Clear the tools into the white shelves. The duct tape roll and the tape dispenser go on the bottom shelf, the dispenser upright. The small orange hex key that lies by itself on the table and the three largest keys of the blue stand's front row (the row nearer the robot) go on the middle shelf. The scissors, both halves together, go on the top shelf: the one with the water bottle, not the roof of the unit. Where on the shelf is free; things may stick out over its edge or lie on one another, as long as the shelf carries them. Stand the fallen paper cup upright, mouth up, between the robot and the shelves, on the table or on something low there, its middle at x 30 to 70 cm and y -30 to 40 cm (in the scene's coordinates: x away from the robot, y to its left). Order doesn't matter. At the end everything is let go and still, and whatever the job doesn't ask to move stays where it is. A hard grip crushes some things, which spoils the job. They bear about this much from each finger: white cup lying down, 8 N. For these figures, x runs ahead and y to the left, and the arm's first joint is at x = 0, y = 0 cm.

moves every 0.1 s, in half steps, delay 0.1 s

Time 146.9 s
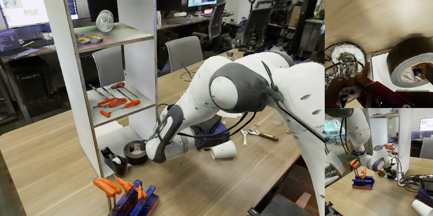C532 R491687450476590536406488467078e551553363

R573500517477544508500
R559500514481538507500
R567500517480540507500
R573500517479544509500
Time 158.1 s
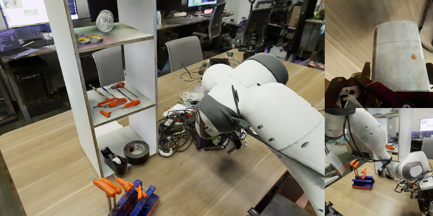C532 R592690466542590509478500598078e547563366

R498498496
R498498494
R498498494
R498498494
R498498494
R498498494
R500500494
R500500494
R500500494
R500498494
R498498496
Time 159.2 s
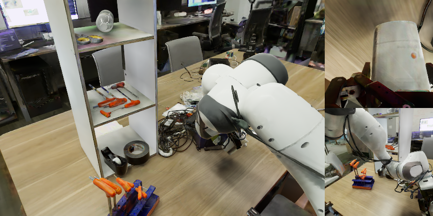C532 R592690467542590509478500598078e547563366

R498498498
R498498498
hold
R489496489500500494500
R481494481503500488500
R468492468504500476500
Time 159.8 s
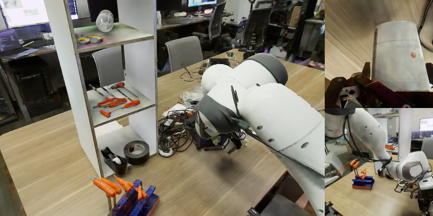C532 R592690466543590509479500598078e545563365

R461494459506498468500
R451494449509498459500
R450496442511496453500
R465498458511496459500
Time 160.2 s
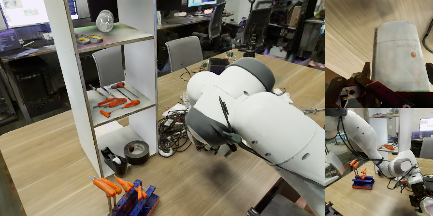C532 R585688458554584510480502598078e536565356

R467498460513496461500
R469496460513496459500
R478496470510496465500
R472504468510496467500
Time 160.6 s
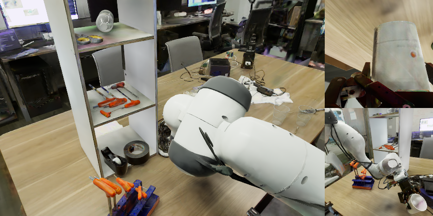C532 R576687447569571513480502598078e523572342

R468512466510494467500
R472522472510496471500
R473532480508494474500
R480540497507494482500
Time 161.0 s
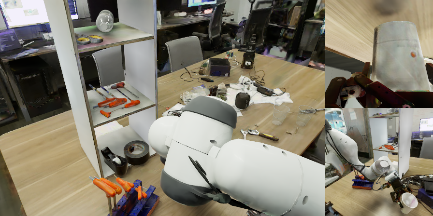C532 R572689440576563515480501598078e518578333

R483546509505496488500
R483548515503496492500
R481548517
R479542517
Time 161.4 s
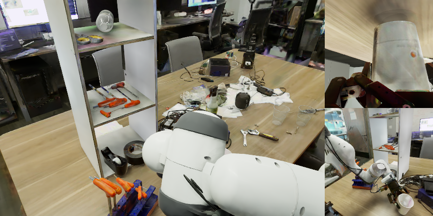C532 R569692438580558518478500598078e516584330

R479538515
R479536513
R479536511
R483534511
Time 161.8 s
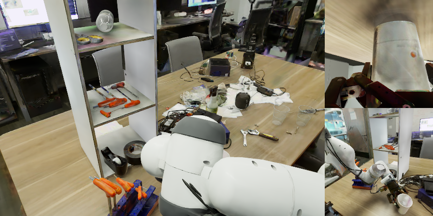C532 R567695438580557518478500597078e516587329

R483534509
R483538509
R485538509
R489534509
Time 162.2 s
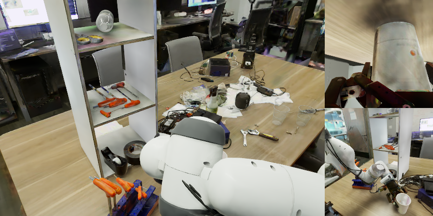C532 R565696438580557518478500597078e516587329

R493530512
R495528512
R495526512
R495526512
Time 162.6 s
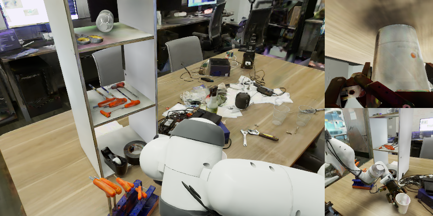C532 R564697438580556519478500597078e516588330

R497524510
R497518508
R500510504
hold
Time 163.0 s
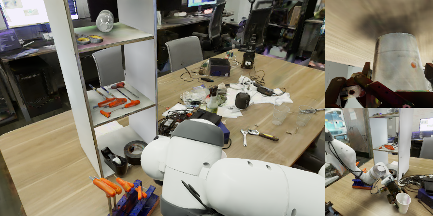C532 R564700439580557518477500597078e516590331

hold
R498496496
R498496496
R498496496
R498496496
R498496496
R498496496
R498496496
R500496496
R500496496
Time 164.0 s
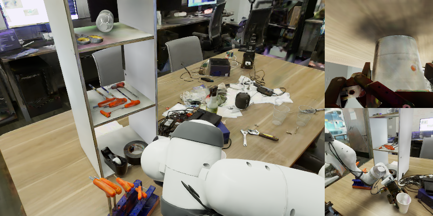C532 R564700440580557519477500597078e516591332

R502496498
R502496498
R502496498
R502496498
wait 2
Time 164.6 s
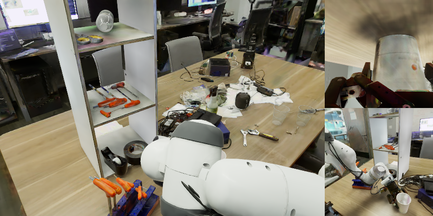C532 R564700439580557518477500597078e516591331

hold
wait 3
R490502499
R478502497
R466496494
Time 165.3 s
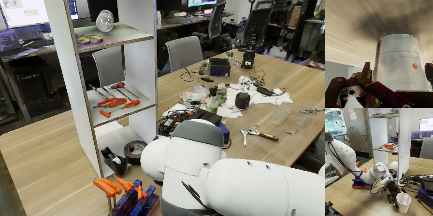C532 R564700439580557518477500597078e516590331

R455492491
R447480490
R443468490
R446458492
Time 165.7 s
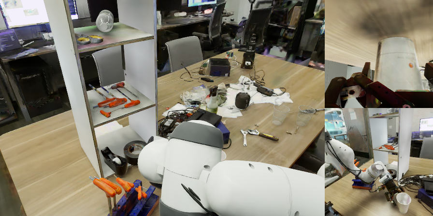C532 R558698437580557519476501597078e515589329

R452452495
R462448495
R470446498
R482460501
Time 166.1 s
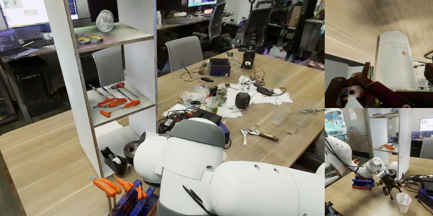C532 R551691436580557519477500597078e515585326

R492476501
R500488502
R504494502
R504496504
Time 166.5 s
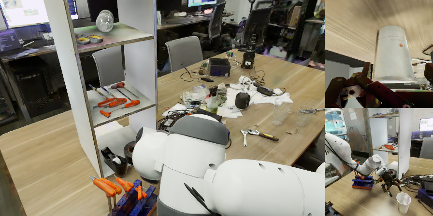C532 R549688435579558518478499598078e515583325

R502498504
hold
hold
hold
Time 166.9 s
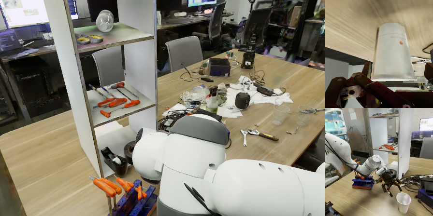C532 R549687436580557519477500597078e515583325

R498502502
R498504502
R498504502
R498504502
R498504502
R496504500
R498502500
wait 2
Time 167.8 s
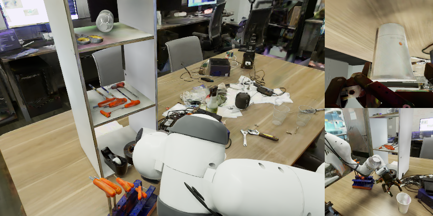C532 R549687436580557519477500597078e515583325

hold
hold
hold
hold
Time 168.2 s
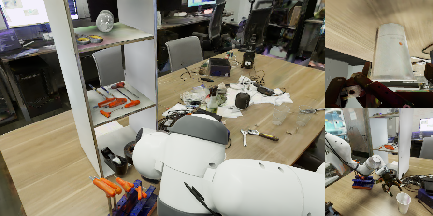C532 R549687436580557519477500597078e515583325

hold
hold
hold
hold
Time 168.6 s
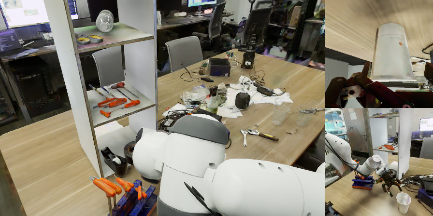C532 R549687436580557519477500597078e515583325

hold
hold
hold
hold
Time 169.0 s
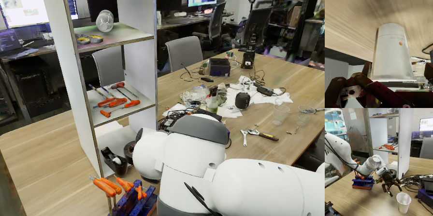C532 R549687436580557519477500597078e515583325

done
